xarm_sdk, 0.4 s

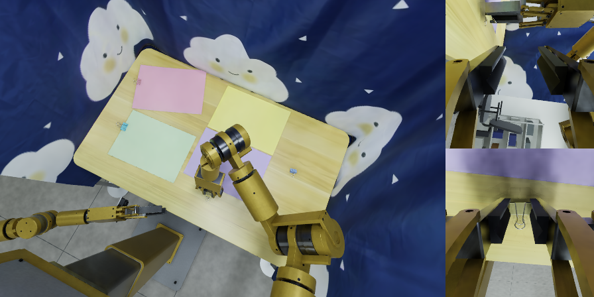R 352 -180 27, -19 -3 -98, 11 -99 1, 23. L 227 -58 96, 50 -86 0, 13 8 99, 37. Camera 333 -240 893, 22 10 -97, 43 -90 1
right.set_servo_cartesian([352.0, -180.0, 26.9, 179.7, 10.8, 6.1])
right.set_gripper_position(211)
left.set_servo_cartesian([226.5, -58.5, 96.0, 89.8, 8.6, 30.3])
left.set_gripper_position(345)

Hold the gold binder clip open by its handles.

right.set_servo_cartesian([357.1, -153.1, 79.0, 180.0, 10.6, 6.2])
right.set_gripper_position(168)
left.set_servo_cartesian([226.5, -58.5, 95.9, 89.8, 8.6, 30.3])
left.set_gripper_position(360)
